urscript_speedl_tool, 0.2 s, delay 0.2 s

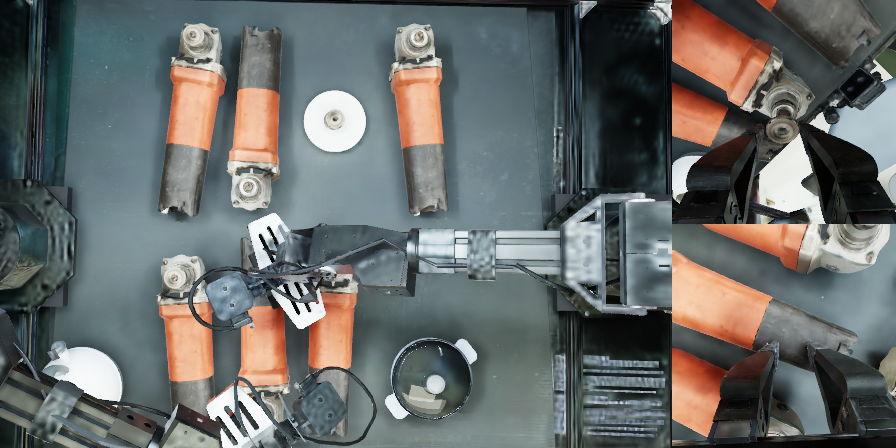R -77 776 -47, -42 88 -22, -44 2 90, 24. L -82 727 -236, -4 100 0, 58 2 -81, 30. Camera 852, 3 100 5, 100 -3 0

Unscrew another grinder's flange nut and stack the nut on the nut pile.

speedl(in_tool([0.004, 0.000, 0.003, 0.00, -0.03, 0.01]), a=5) # right
rq_move(154) # right
speedl(in_tool([0.001, 0.001, -0.001, -0.01, 0.01, 0.00]), a=5) # left
rq_move(255) # left
